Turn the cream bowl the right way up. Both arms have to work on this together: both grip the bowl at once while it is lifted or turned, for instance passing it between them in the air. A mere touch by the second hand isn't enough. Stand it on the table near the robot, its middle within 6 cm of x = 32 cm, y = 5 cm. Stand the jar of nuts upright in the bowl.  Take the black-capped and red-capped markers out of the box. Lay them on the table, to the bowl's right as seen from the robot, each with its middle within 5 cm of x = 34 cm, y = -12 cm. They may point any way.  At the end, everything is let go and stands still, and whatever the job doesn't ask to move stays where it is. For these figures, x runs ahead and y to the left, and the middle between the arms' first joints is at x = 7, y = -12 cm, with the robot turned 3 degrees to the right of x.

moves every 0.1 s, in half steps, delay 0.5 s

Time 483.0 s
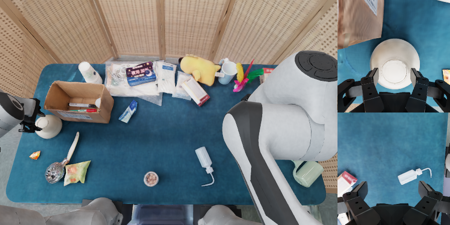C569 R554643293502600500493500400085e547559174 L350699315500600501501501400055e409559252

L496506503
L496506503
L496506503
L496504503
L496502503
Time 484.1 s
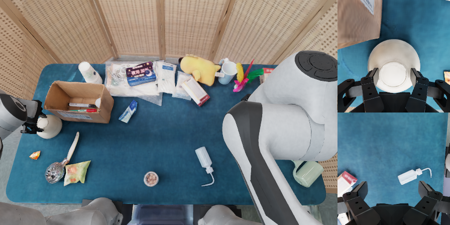C569 R554643293502600500493500400085e547559174 L350702315500600501501501400055e409560253

L502498500498500498494
hold
L505504493
L505504493
L505504493
L505504495
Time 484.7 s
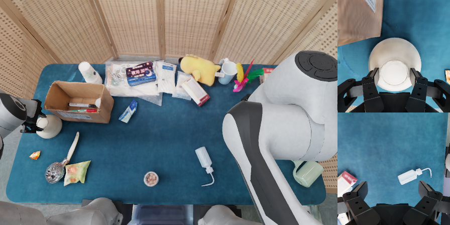C569 R554643293502600500493500400085e547559174 L349701316499600501501501400050e408560254

L505504495
L503504495
L503504495
L503504495
L503504495
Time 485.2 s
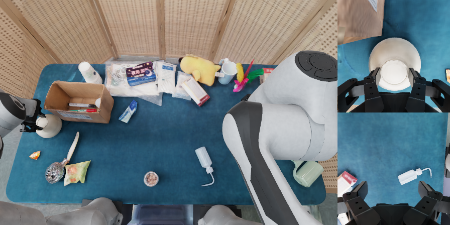C569 R554643293502600500493500400085e547559174 L349701316500600501501501400048e408560254

L503504495
L501504496
L501504496
L501504496
L501504496
L501504496
L501504496
L501504496498500500460
L501504496498500500460
L501502496498500500460
L501502496498500500460
L501502496498500500460
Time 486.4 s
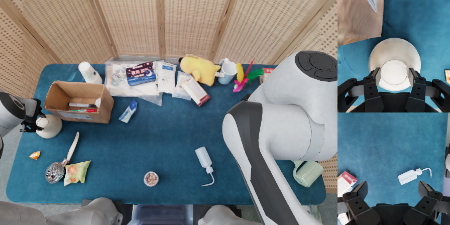C569 R554643293502600500493500400085e547559174 L349701316500600500501500400048e408560254

L501502496498500500460
L501502496
L501502496
L501502496
L501502496
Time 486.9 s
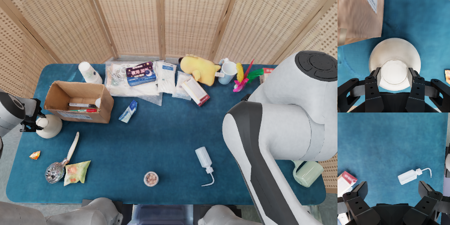C569 R554643293502600500493500400085e547559174 L349701316501600500501500400045e408560254

L501502496
L501502496
L501502496
L501502496
L501502496
L501502496
L501502496
L501502496
L501502496
L501502496
L501502496
L501502496
L501502496
R500500500500500500460 L499486496
R500500500500500500460 L497470494
R500500500500500500460 L491442495
R500500500500500500462 L486414498
R500500500500500500471 L483406505505496503490
R500500500500500500480 L482386513509496505490
R500500500500500500490 L486376514510496502490
L490380514509496503490
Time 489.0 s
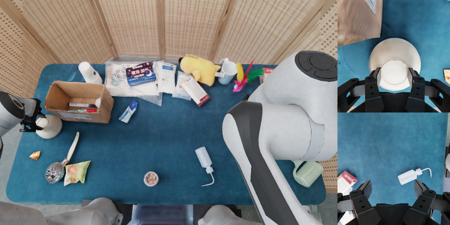C569 R554643293502600500493500400067e547559174 L349701315501600498499498400045e408560253

L492376513509496503490
L494372513509496503490
L496368513509496503490
L498392512509496503490
L502392510509496503490
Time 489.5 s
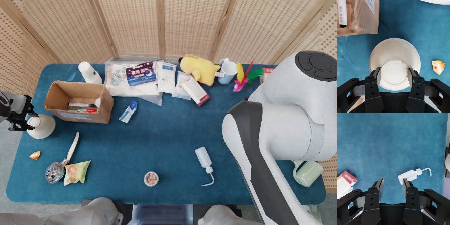C569 R554643293502600500493500400034e547559174 L347689313501600496499496400045e409556246

L505390505508496501490
L507380505508496499490
L505396507508496501490
R474502502500498512500 L524400500509496491490
R448504504500498524500 L545408493509496480490
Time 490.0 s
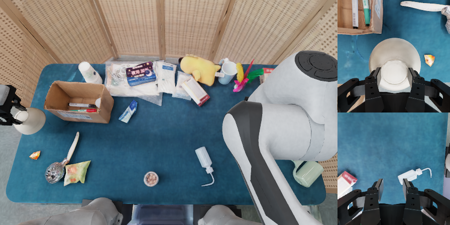C569 R554643293502600500493500400034e547559174 L346673314502600496499496400045e411553235

R432506504499496533500 L557414489508494474490
R418508507498494541500 L571428489511496466490
R408510508497492545500 L583442485512496460490
R424510508498494539500 L569456489513498466490
R420512508498492541500 L571466487513500464490
